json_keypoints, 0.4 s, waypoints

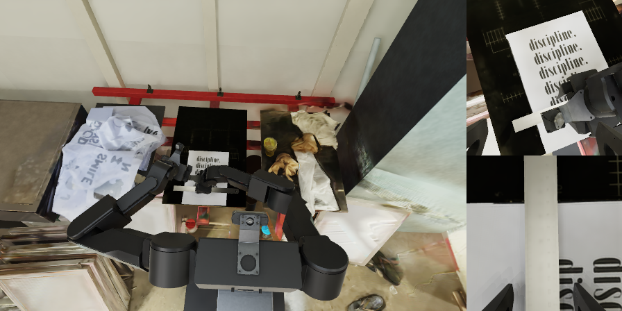R 404 219 21, 0 46 -89, 100 1 1, 44. L 402 271 229, 54 -20 -82, -36 -93 -1, 84. Camera -123 47 1238, 51 1 -86, 5 -100 2
{"right": {"points": [403.8, 163.0, 127.3, 372.1, 218.4, 20.8, 436.1, 219.0, 21.3]}, "left": {"points": [337.5, 295.2, 327.2, 383.7, 222.5, 228.8, 421.1, 319.9, 229.6]}}

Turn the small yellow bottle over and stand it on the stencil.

{"right": {"points": [403.1, 154.1, 173.5, 370.4, 210.0, 67.2, 436.5, 209.6, 67.3]}, "left": {"points": [337.4, 295.1, 327.4, 383.5, 222.0, 229.0, 421.1, 320.2, 229.8]}}
